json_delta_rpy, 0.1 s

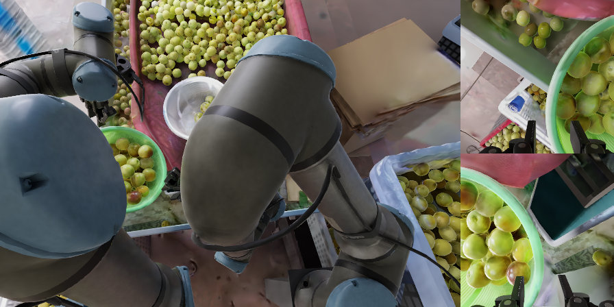R 308 141 131, 9 72 -69, -59 -52 -62, 35. L 502 331 242, -17 34 -93, -72 -68 -12, 36. Camera 79 -21 915, 40 -2 -92, -6 -100 0

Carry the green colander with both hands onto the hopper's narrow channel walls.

{"right": {"position": {"x": -0.1, "y": 2.4, "z": -2.8}}, "left": {"position": {"x": -0.5, "y": 0.1, "z": -1.2}, "grip": 0.40}}
